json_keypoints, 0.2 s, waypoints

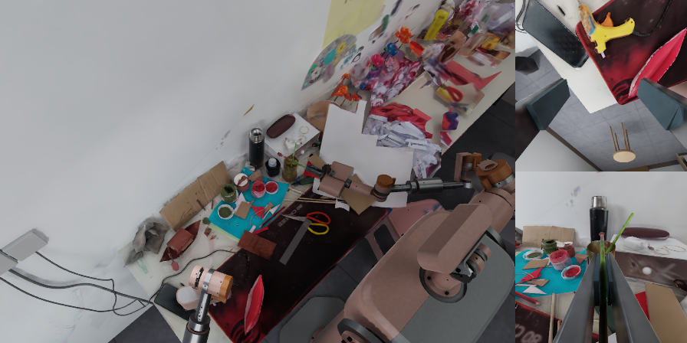R 535 -268 123, 95 27 -15, 27 -96 0, 5. L 383 356 168, 0 0 -100, -46 -89 0, 78. Camera 106 402 1299, 40 -36 -84, -67 -74 0
{"right": {"points": [420.5, -300.5, 141.2, 531.1, -255.9, 122.8, 538.0, -280.1, 122.8]}, "left": {"points": [383.1, 355.8, 288.1, 360.9, 312.8, 167.9, 405.6, 399.8, 168.3]}}

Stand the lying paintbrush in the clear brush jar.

{"right": {"points": [413.8, -299.6, 161.8, 524.0, -257.8, 137.5, 529.5, -277.1, 137.5]}, "left": {"points": [383.4, 355.8, 288.1, 361.0, 312.8, 167.9, 405.8, 400.0, 168.3]}}
